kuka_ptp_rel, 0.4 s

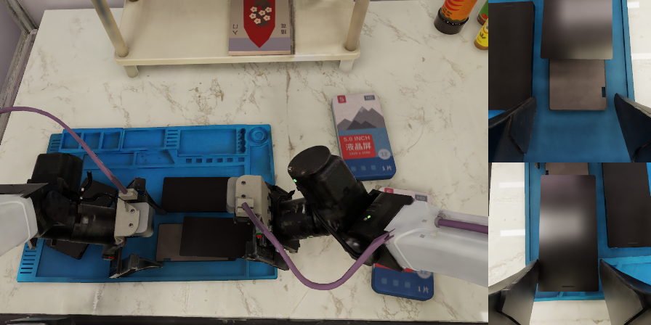R joints 48 92 41 10 -33 -26, 191 34 59, 1 84 -54, 100 0 2, 67. L joints 2 78 30 -37 56 89, 192 190 31, 7 -83 -55, -100 -5 -5, 85. Camera 1 1 701, 45 6 -89, 3 -100 -5

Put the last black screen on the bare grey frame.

R: PTP_REL {A1 2.15, A2 4.31, A3 3.23, A4 0.18, A5 1.07, A6 0.98}
R: GRIP(54.9)
L: PTP_REL {A1 0.24, A2 0.03, A3 0.12, A4 -0.28, A5 0.05, A6 0.39}
L: GRIP(86.0)
